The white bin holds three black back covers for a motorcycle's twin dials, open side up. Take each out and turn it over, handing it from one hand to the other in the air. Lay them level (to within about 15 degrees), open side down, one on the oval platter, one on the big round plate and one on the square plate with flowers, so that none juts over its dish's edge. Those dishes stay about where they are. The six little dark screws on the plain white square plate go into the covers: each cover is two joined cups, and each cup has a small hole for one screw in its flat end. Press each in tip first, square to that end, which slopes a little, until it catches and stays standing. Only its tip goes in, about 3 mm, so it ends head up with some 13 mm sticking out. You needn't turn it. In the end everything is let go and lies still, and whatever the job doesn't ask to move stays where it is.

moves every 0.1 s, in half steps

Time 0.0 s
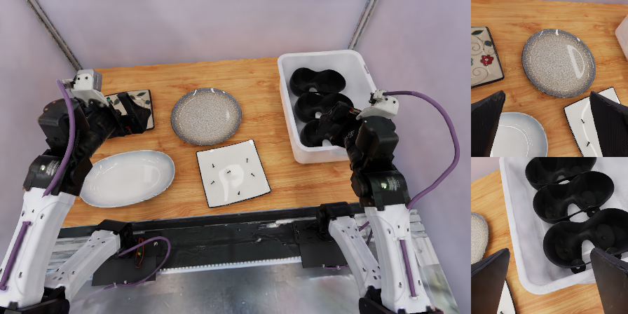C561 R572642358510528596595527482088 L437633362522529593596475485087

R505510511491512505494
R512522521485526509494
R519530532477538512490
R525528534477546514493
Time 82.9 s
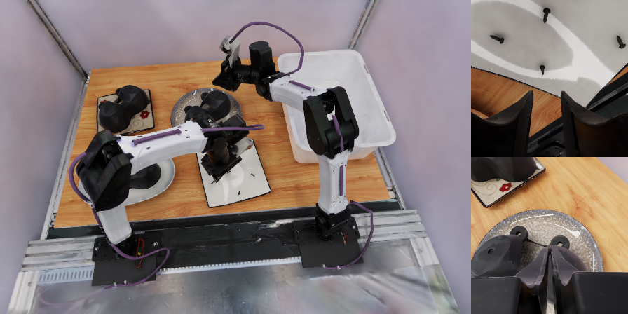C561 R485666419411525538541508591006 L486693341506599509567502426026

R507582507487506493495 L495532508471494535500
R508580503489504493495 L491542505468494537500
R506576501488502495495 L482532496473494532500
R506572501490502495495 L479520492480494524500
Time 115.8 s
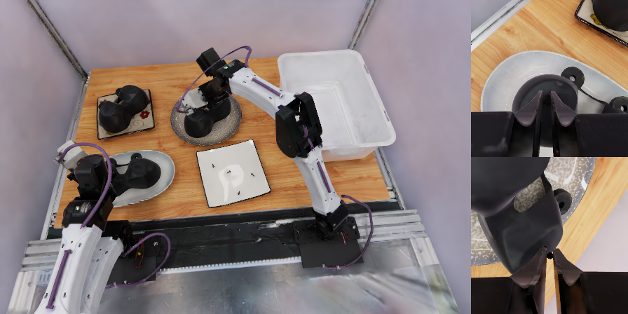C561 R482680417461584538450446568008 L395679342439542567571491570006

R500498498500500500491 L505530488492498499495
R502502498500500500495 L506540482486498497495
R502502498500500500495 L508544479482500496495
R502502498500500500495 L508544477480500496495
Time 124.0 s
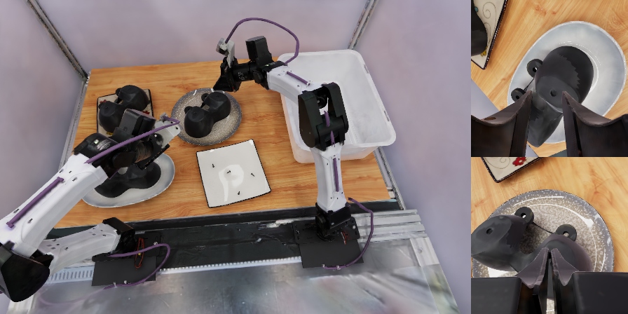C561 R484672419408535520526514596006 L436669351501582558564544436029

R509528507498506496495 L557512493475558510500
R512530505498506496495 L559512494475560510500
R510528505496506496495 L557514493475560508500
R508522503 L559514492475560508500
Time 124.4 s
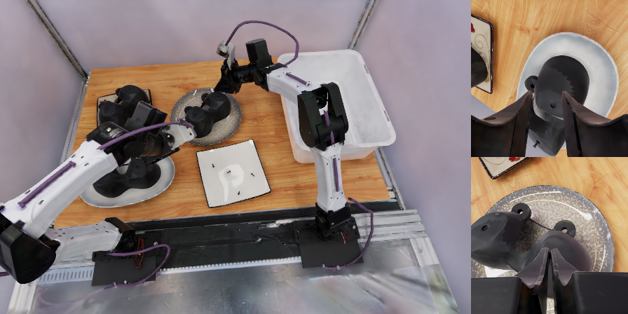C561 R485675419409537521528514595006 L443671352509587548543540419029

R504510502 L559514490475560506500
L559514490475562506500
L559516490476562504500
R500496498 L559518488476562502500
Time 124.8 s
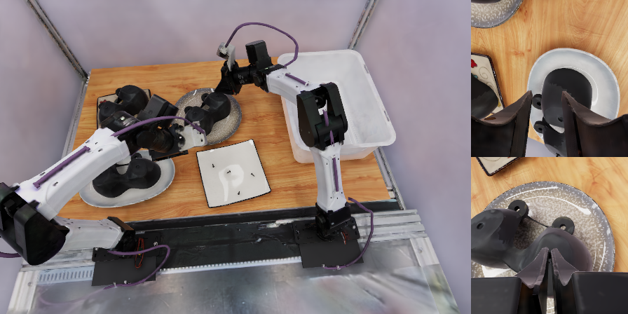C561 R485676420410538522529515595006 L450672354516592536519533408029

R498494498 L560518486476562502500
R498494498 L562518484476564500500
R500494500 L562518484474564500500
R500494500 L560518482474564498500
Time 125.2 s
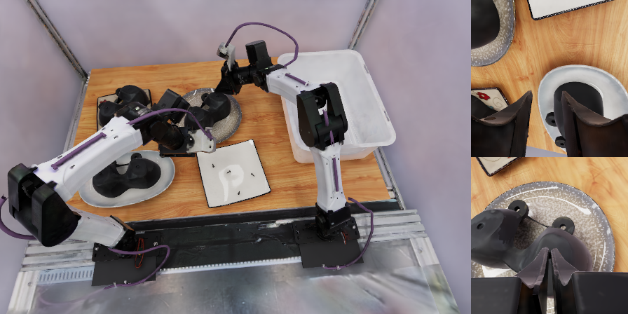C561 R485676420410538522529515595006 L458674356521595524494526404029

R500494500 L560520480474564498500
R498494498 L558520477474564496500
R500494500 L560520478474566496500
R500496500 L559520475472564495500
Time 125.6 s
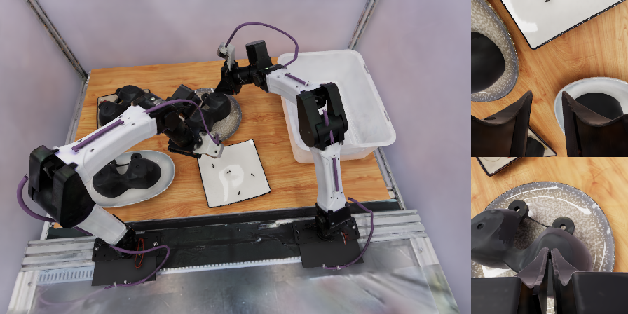C561 R485676420410538522529515595006 L466677358525596510468518407029

R500496500 L559518475472564495500
R500496500 L557518471470564495500
R500496500 L557518469470564495500
R500496500 L555518467470564497500
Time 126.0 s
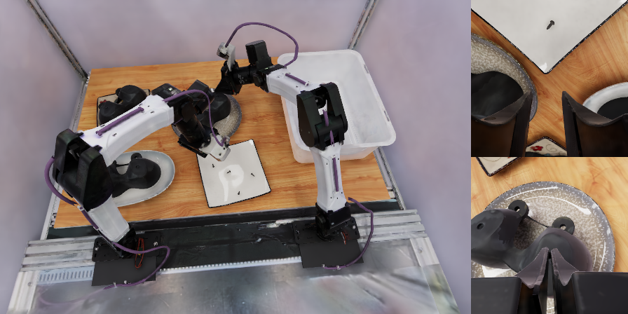C561 R485676420410538522529515595006 L475680361525597496444512418029

R498496498 L538514463474548498500
R498496498 L532512461474546498500
R500496500 L526508458474540498500
R500496500 L530506463474540496500
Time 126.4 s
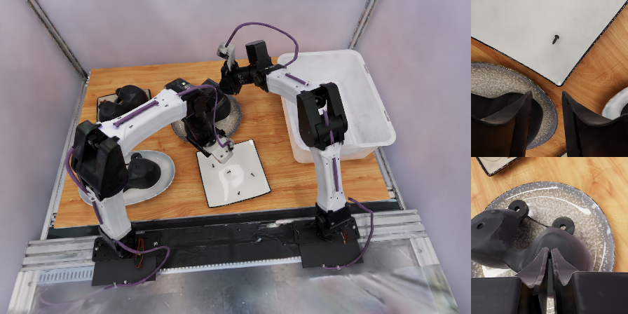C561 R485676420410538522529515595006 L480682362523596487429508431029

R500496500 L524508462476530498500
R498496498 L516508457476526498500
R500496500 L514506459476524498500
R500496500 L518504461476526498500
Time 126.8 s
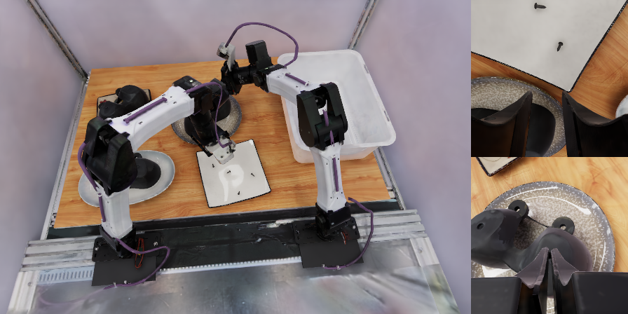C561 R485676420410538522529515595006 L483683362521596482421506439029

R500496500 L520506462476526498500
L520508460476526500500
L514506457476522500500
R500496500 L508500457478514500500
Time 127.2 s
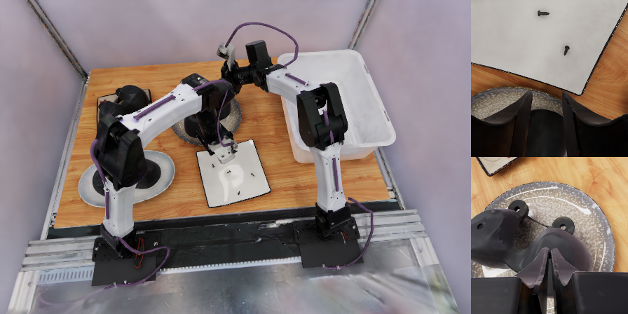C561 R485676420410538522529515595006 L486684363519596477415504447029

R500496500 L502500456478510500500
L500498458480506500500
L502498460480504498500
L502500460482504498500
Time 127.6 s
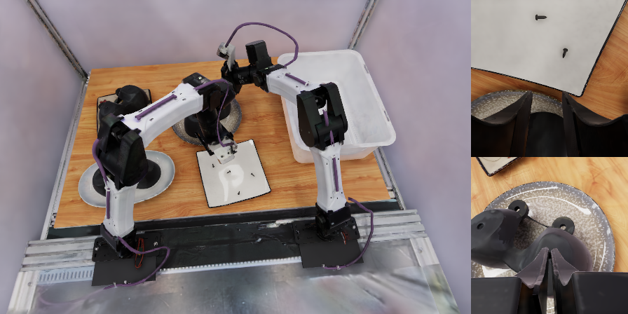C561 R485676420410538522529515595006 L486684361518595474414503449029

L499500464482502498500
L499500472488502499500
L498502482492500501500
L497502492
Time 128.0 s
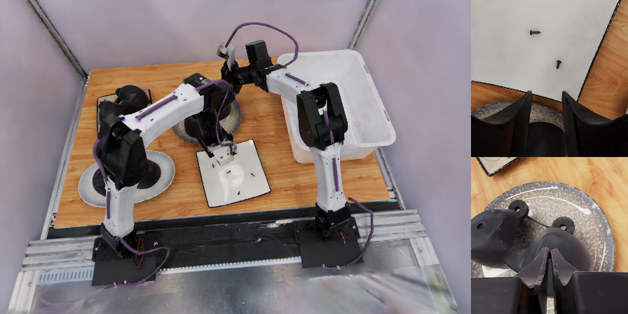C561 R485676420410538522529515595006 L486683358519593469413501450029

L496504496
L498504500
L498504502
L498504502
L498504502
L498504502
L498504502
L498504502
L498504502
L498504502
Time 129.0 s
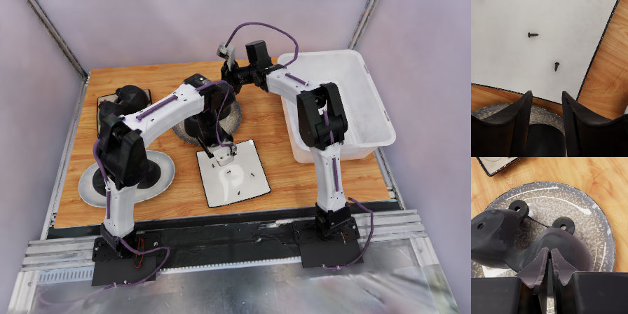C561 R485676419410537521529515595006 L486684357518593468413500450029

hold
hold
hold
hold
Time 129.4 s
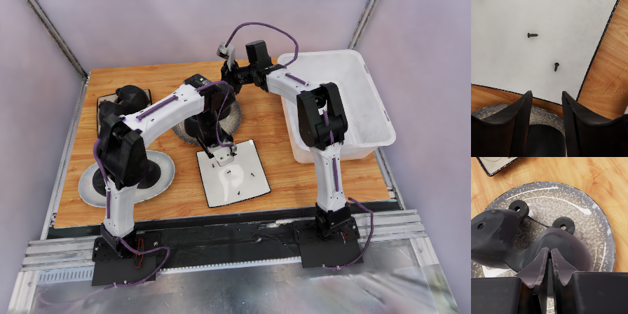C561 R485676419410537521529515595006 L486684357518593468413500450029

hold
hold
hold
hold
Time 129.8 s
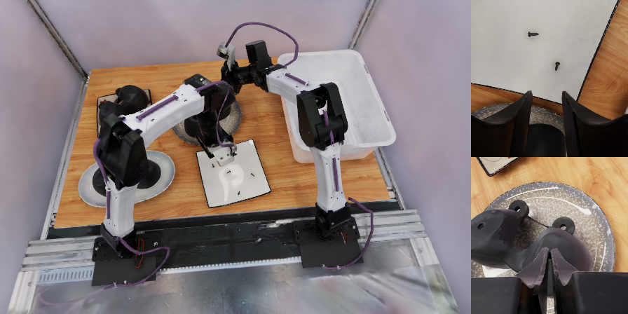C561 R485676419410537521529515595006 L486684357518593468413500450029

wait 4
R502500502 L498514498511500507500
R504500504 L496530496523500516500
R504504504 L497542494534500523500
R504508502 L504532502544502522500
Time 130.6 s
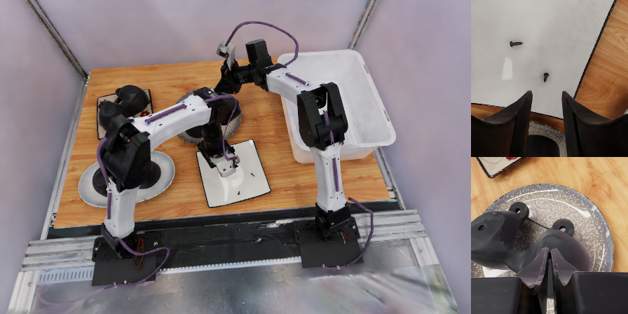C561 R485675420410537522529514595006 L484693353506596471413491451029

R504516500 L505518515552500519500
R504522498 L504510524557498517500
R502528498 L504512526557496517500
R502534498 L504514526557496517500
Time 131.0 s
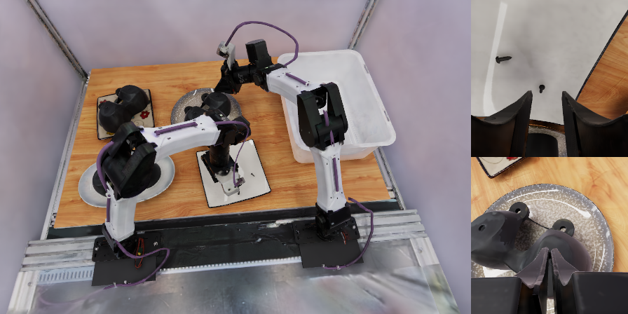C561 R485675420410537521528515595006 L484699352494599488413489452029

R502540496 L504524526549496513500
R502546496 L503532528543496510500
R507564489492500495495 L505518529532496503500
R509574485487500493495 L507504529522498498500
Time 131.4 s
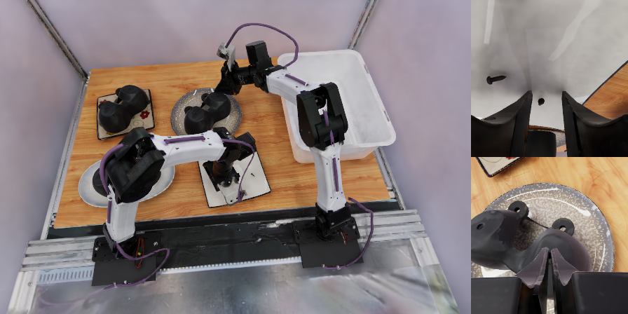C561 R485676419409537522528514595006 L483705352485599507414490450029

R509574485487500493495 L510496523514498497500
R512576483483502490495 L506494517508500497500
R512582481481502490495 L503494512506500499500
R514586479479502488495 L503494510
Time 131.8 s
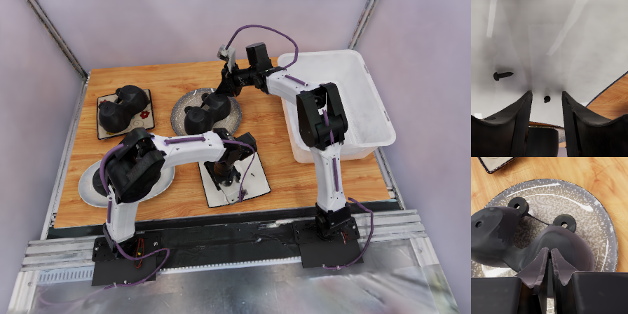C561 R485678419410537521528515595006 L484705354486599510414493449029

R514588479479502488495 L501494508
R514592477477502488495 L501496506
R516598475475502486495 L502496504
R517602473473502485495 L502496502
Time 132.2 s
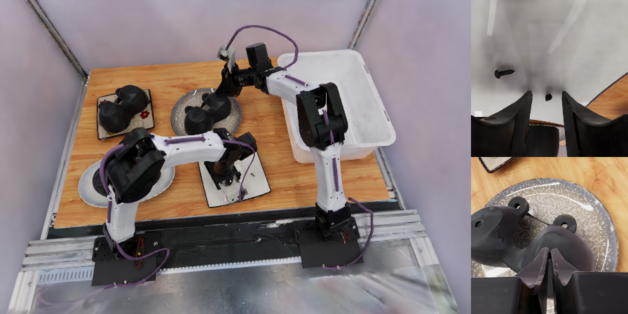C561 R486678419410538521529515595006 L484705355486598511414493449029

R517606471471502485495 L502496502
R517606471473502485495 L502496502
R517604471473502485495
R517604473473502485495
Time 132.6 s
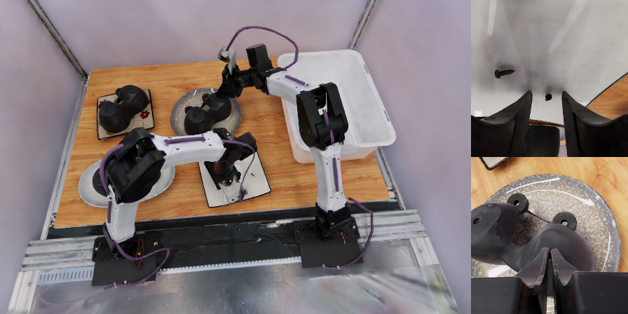C561 R486679418410538521529517594006 L484705355486598511414493449029

R516596477475502486495
R514596477475502486495
R514596475475502486495
R514594475475502486495
R516586477477504486495
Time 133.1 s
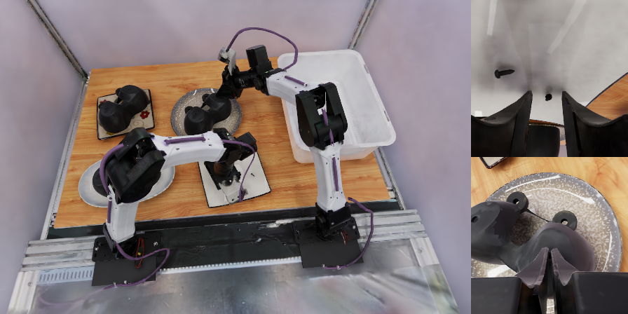C561 R486680418410538520528517594006 L484705355486598511414493449029

R516584479477504486495
R516582479477504486495
R518582480477504486495
R516582479477504486495
R516582479477504486495
R516582479477504486495
R513556487485504491514 L502498504
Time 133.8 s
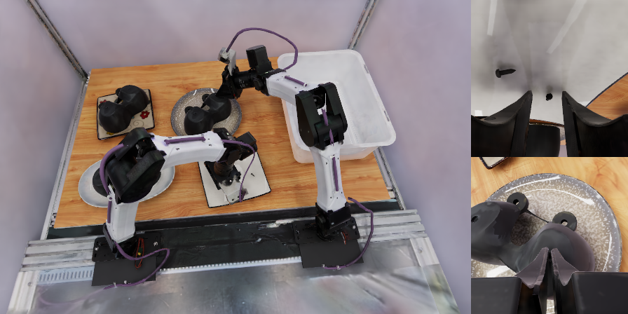C561 R486680418410538520528517595006 L484705355486598511414494449029

R510532497493504493510 L499500506
R506508505500502498524 L497504506500500500495
R500478516510502503515 L498508504500500500495
R496468518512502503512 L498508502
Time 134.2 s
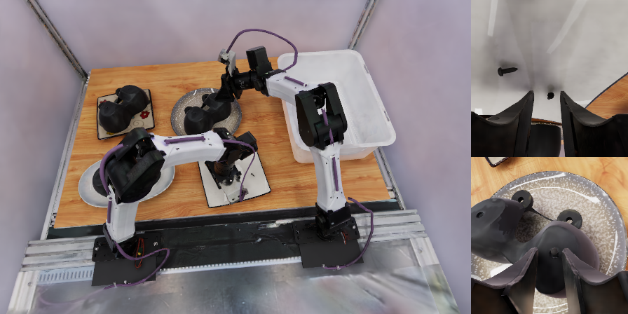C561 R486681417409538518527518595029 L484705355486598512414494449025

R494456520516502505500 L498508502
R496450518512502503500 L498508502
R497442516510502503500 L498508502
R498432516506502501500 L498508502
R498420518506502501500 L498508502
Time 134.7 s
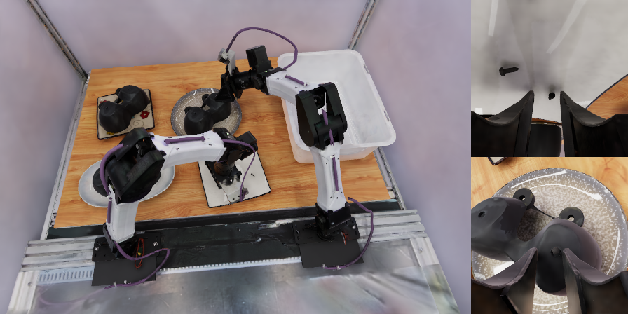C561 R486680416410540517527521594030 L485705355487598512414495449025

R506406521510502503500 L496508502
R516400522514500503500 L496508500
R533410513518496500500 L494508499
R548408507522490496500 L494508497
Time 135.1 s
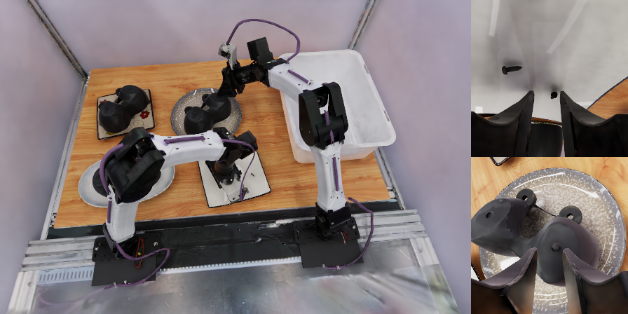C561 R489676417412544516528523593030 L485705356488598512414496449025

R555410497529482491500 L494508495
R551406489533478491500 L494508495
R542404486535476493500 L494508495
R525410486532480499500 L494506495
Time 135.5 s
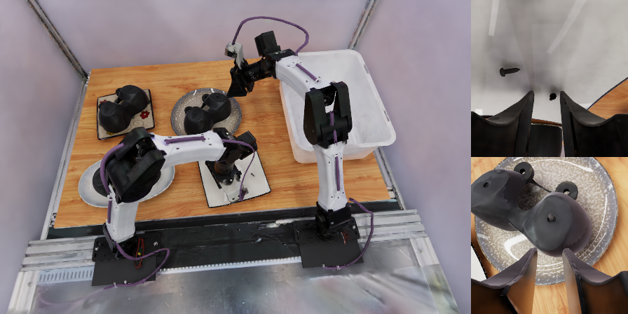C561 R497675415415551511523518596030 L484706355487598512414495449025

R521412490530480501500 L496504498
R516412496530482503500
R516410500530484503500
R516412503530486505500
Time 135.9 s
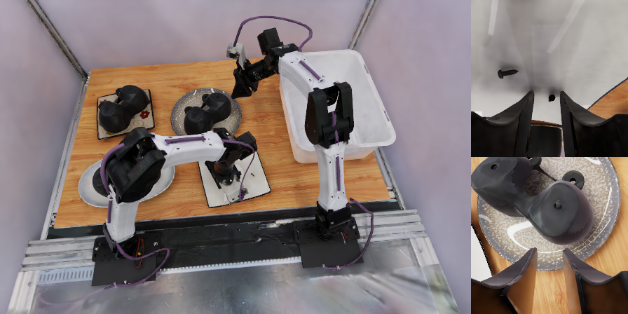C561 R501673413417555507517514598030 L484706355487598512414494449025

R514420501528488505500
R514422501526488504500
R514418503528488505500
R509414507528490507500
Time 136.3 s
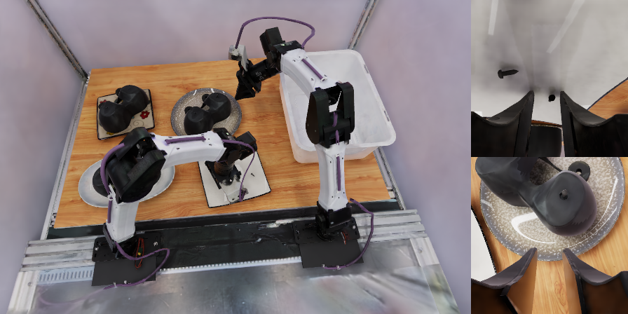C561 R504673412418557504513512598030 L484706355487598512414494449025

R503418510525494508500
R499424512523496508500
R495424514523496510500
R495422516525498510500
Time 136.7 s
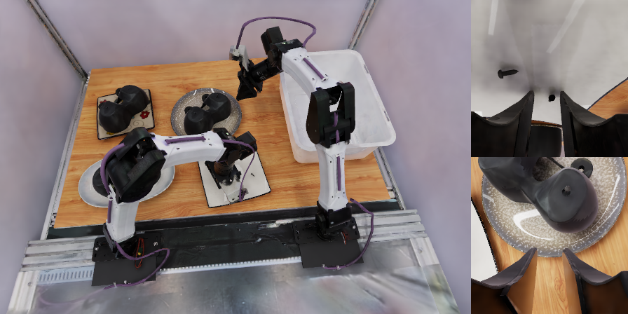C561 R504673411419558503512511599030 L484706355487598512414494449025

R494422518525498510500
R495428516523498510500
R495440514519498510500
R495466510511498507500
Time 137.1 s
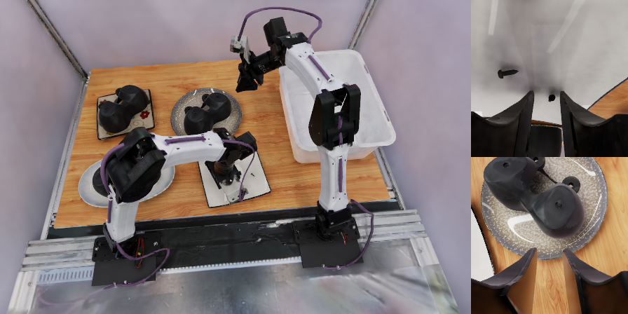C561 R504663413417555508511502599030 L484706355487598512414494449025

R495494506
R498512504
R498518502
R498518502
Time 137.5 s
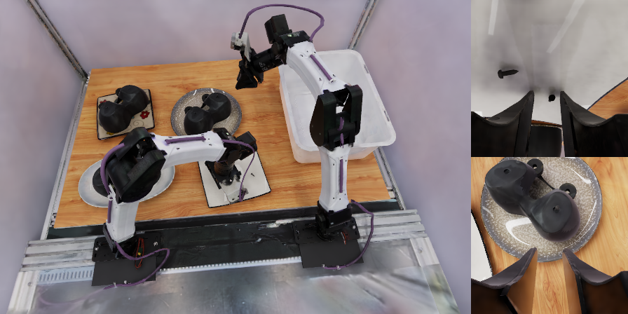C561 R504661413416553509510500599030 L484706355487598512414494449025

R500518502
R500518502
R500518500
R500518500
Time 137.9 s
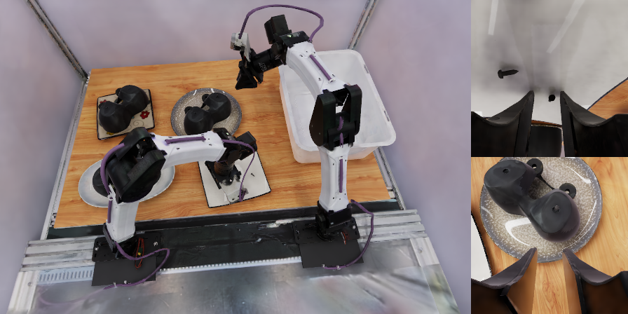C561 R504662413416553509510500599030 L484706355487598512414494449025

R500512500
R500506498
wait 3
L500502498
hold
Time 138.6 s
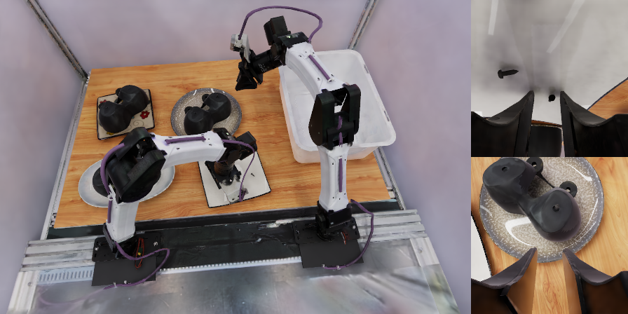C561 R504663413416553508510501599030 L484706355487598512414494449025

L500502498500500500489
L500502498500500500489
L500500498500500500492
L504500498
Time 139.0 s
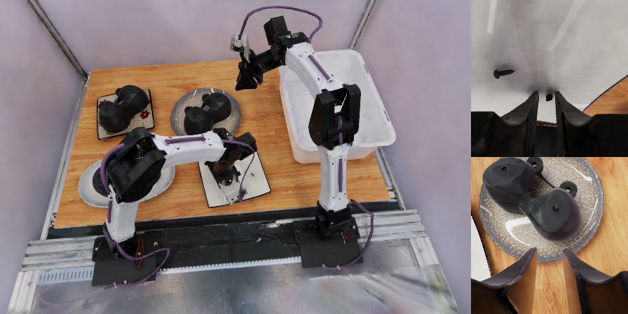C561 R504663413416553508510501599030 L484706355485598512414493449015

L504500498
L504500498
L504500498500500498485
L504500498500500498485
L506502499500500498491
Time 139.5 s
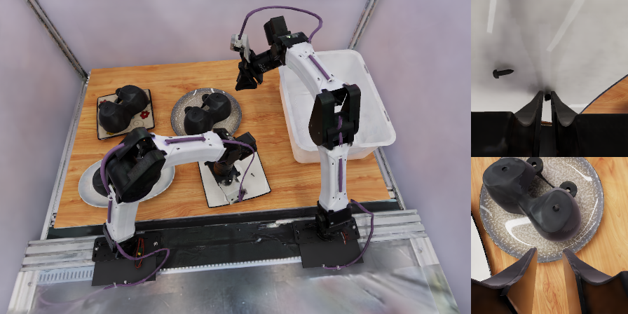C561 R504663413416553508510501599030 L483706355485598512414493449006

L506502499498500498495
L506500499500500498495
L506500499500500498495
L506500499
L506502499
L504500498
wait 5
L500478500
L500454500
L495436506499494494495
L491420511499490490495
L477416528504480478495
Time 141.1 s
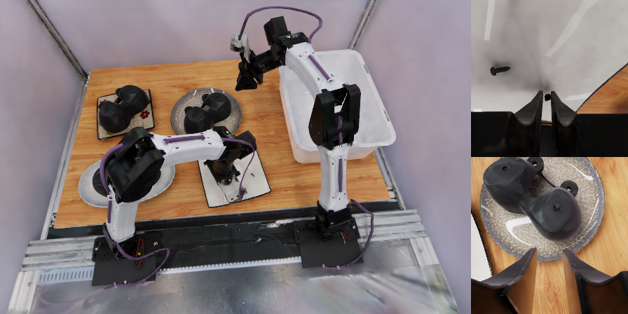C561 R504663413416554508510501599030 L483704355485599509415492448006

L462414541507470471495
L451420550507460465495
L443434547506456462495
L446450545506456462495
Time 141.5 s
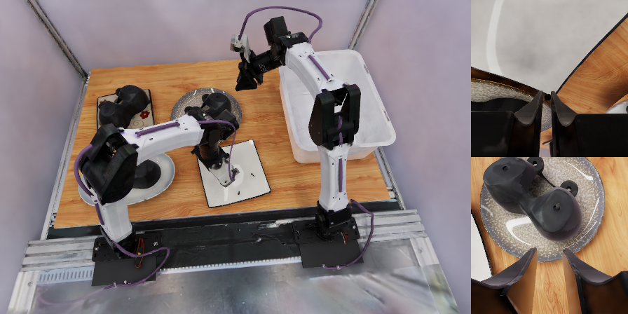C561 R504663413416554508510501599030 L474696362498600508426504433006

L448456543506456462495
L453452546506458460495
L457448548508458457495
L457446550508458457495
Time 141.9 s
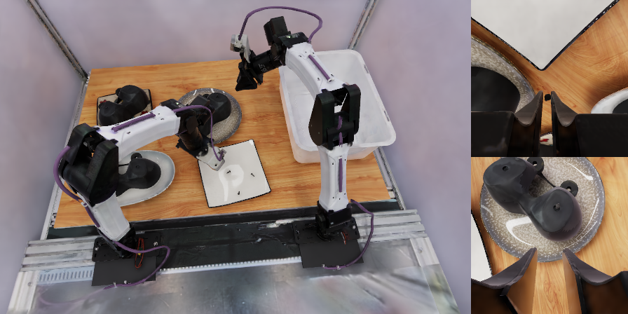C561 R504663413416554508510501599030 L464693368511599508443513419006

L455446548508456457495
L457446548508456457495
L457448548510456459495
R504510474497512494500 L459448546510458459495
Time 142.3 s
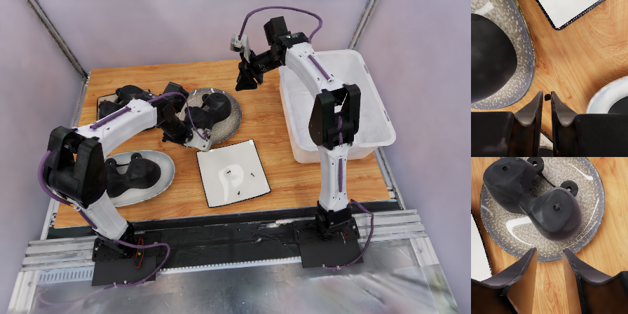C561 R504664413416554508510502599030 L455690374525596513466522408006

R507520446493522485500 L461448547510460461495
R509516445493524485500 L475450536509470467495
R501492450502528484500 L475450536509470467495
R496484457507532485500 L474448538511470467495
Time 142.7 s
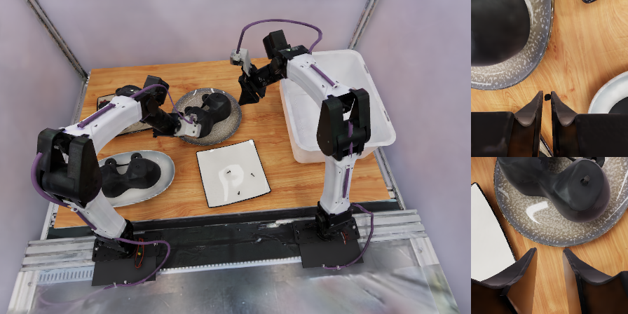C561 R507669401422562510520509597030 L449689379535592518485524404006

R499498466503530486500 L479448536511472471495
R502506458500534484500 L470444541513470469495
R502508460500538482500 L470442543511468467495
R503512466500534484500 L476442540513472471495
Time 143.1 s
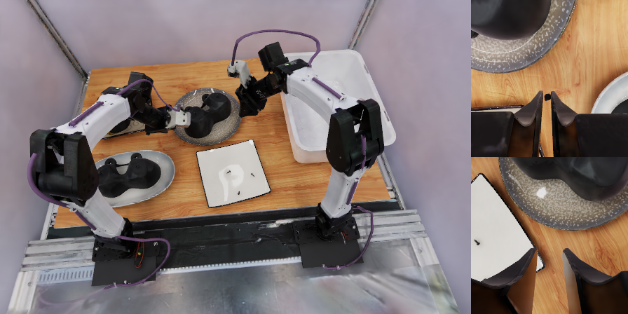C561 R508672390431571517534511594030 L442687383542588524503524403006

R504508456500536484500 L469438547513468469495
R504506458502538482500 L471434552515468467495
R505508466502534484500 L475436548515472471495
R504510458500536484500 L467432555517468469495
